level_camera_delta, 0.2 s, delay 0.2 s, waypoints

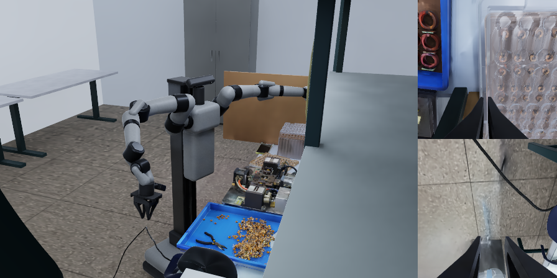R -237 749 1202, -6 99 -13, 91 0 -42, 24. L 661 699 2092, 1 100 0, -94 1 35, 4. Base. Camera 881, 0 34 94, 100 0 0

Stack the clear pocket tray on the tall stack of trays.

R500500500500499500501 L502514507501499501496
